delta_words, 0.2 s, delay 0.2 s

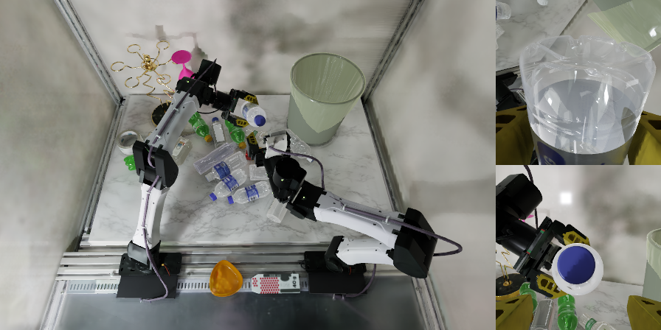R 53 632 468, -24 -2 97, 97 0 24, 63. L 22 693 597, 91 40 -7, 36 -69 63, 58. Camera 965, 1 87 50, 100 -1 0

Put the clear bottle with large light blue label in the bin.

R right 0 close 1 L right 1 up 3 tipaway 0 close 10
